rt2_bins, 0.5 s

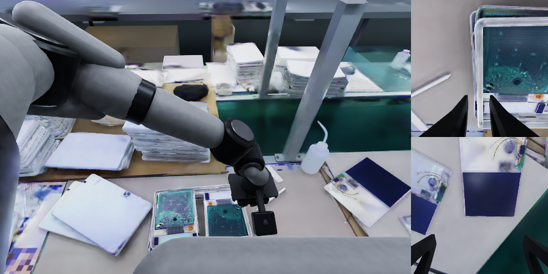R 393 -500 234, -1 0 -100, 87 50 -1, 89. L 308 -49 107, 0 1 -100, -9 100 1, 22. Base. Camera 63 60 600, 70 0 -71, 0 -100 0

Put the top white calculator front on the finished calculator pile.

0 128 128 128 128 128 128 2 128 127 113 127 128 127 194 128 128 128
